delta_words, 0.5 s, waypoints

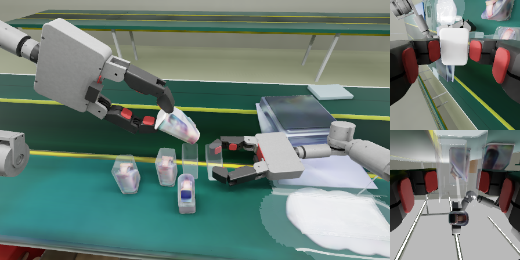R 57 520 419, -100 5 -6, 6 1 -100, 50. L -89 314 399, 81 59 1, -59 81 4, 40. Base. Head 0 42. Camera 602, 0 67 74, 100 1 0

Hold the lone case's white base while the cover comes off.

R left 4 down 5 away 1 tipaway 1 tipleft 1 close 3 L tipaway 0 close 10 E500500
